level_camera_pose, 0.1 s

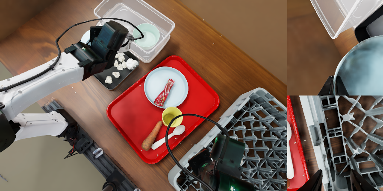R 192 621 -52, 14 99 9, 54 0 -84, 33. L -147 577 393, -23 51 83, -11 83 -55, 5. Camera 772, 1 96 27, 100 -1 0
R548655237514599509554500416033 L463644348477551583489583445005

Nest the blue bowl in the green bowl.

L466638352487563577516578439000
